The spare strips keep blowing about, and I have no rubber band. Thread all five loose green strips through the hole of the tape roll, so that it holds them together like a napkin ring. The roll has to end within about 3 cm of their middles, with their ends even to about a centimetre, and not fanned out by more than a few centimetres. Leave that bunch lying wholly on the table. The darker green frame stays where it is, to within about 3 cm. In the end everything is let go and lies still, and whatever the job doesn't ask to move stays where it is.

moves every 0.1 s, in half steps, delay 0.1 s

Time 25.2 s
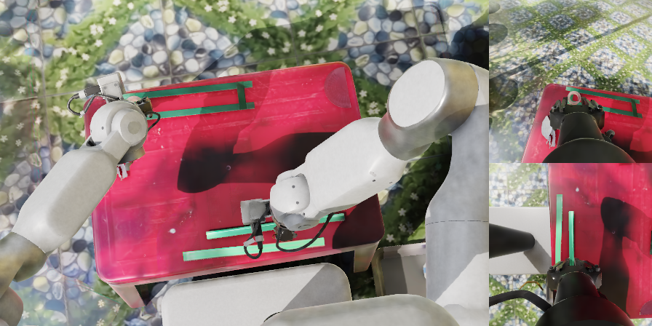C577 R523837290494600499485500599014e573685308 L447828355495590543595492529040e407737247

R492490496500502500493 L516492459487476473490e481488485
R486478494500502500493 L516494457485476473490e481486485
R464478486500502500490 L509492468489482480490
R453488484501504502490 L508494480493488485490
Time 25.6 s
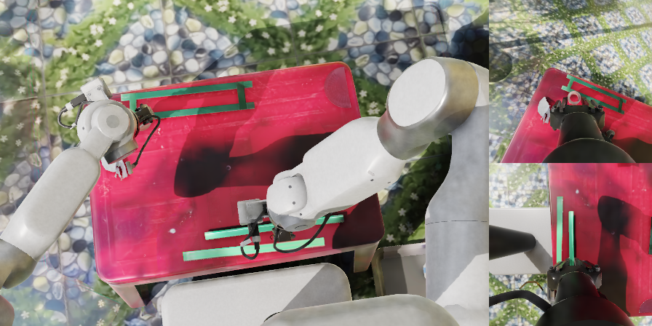C577 R521835289495600499486500599014e572685308 L451827347506594534586478546040e404736244

R453494479 L505500482494490489490
R467496483500504500490 L502498487496492493490
R469496489 L502500487496494493490
R475496493 L503498491498494494490
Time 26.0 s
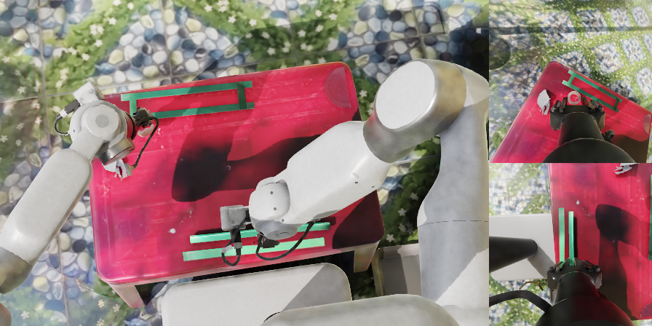C577 R514834286495600499489500599014e568686308 L453826343511595531581473552040e403736242

R482498497 L500500494e491488499
R489498499e485494501 L503500491496496495490e490488501
R494500500e487492500 L505498488495494491490
R499500504 L500496487495492491490
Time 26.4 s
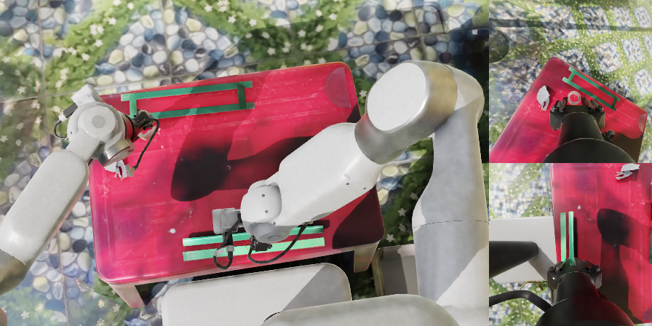C577 R511833284495600499489500599014e566687308 L454826341514595529578471556040e402735241

R501500504 L499498485496492493490
R499498504 L503500489496494495490
L502500493
hold
